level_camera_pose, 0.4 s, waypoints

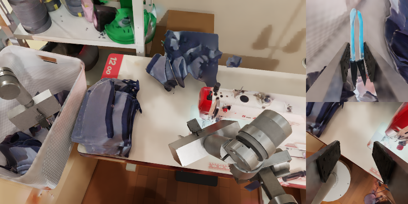R 108 684 302, -15 86 50, 91 -7 40, 46. L -415 928 436, 18 97 -13, -82 8 -56, 19. Camera 930, 0 85 52, 100 0 0
R527671325485586550591493540046 L396732359518597487418508444019

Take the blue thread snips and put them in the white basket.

R527671326485585550591492541046 L394744355518598489418509444000
